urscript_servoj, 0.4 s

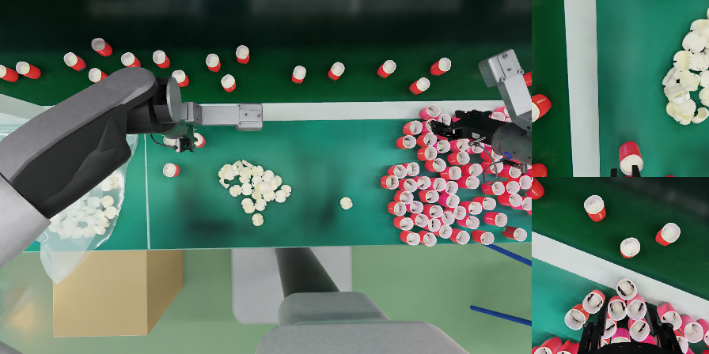R joints 35 77 -56 -115 96 51 -27, 395 -277 79, 36 13 -92, 34 -94 0, 49. L joints -96 57 123 -103 -24 40 -53, 376 265 56, -1 0 -100, -100 -3 1, 18. Camera 281 117 731, 0 -1 -100, -1 -100 1
servoj([0.6159, 1.3379, -0.9718, -2.0114, 1.6830, 0.8873, -0.4743]) # right
rq_move(77) # right
servoj([-1.6759, 0.9919, 2.1440, -1.7941, -0.4211, 0.6955, -0.9219]) # left
rq_move(191) # left

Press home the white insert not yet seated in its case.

rq_move(76) # right
servoj([-1.6529, 0.9797, 2.1423, -1.7747, -0.4267, 0.6861, -0.9028]) # left
rq_move(195) # left
